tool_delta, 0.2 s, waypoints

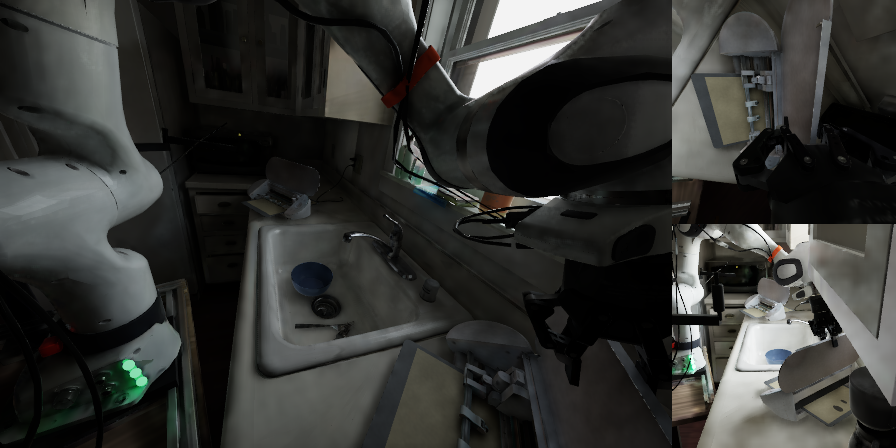R 320 219 138, 29 94 -19, 78 -34 -52, 45. Camera 441, 5 42 91, 99 -11 0

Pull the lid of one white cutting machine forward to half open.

R501445483517500499501
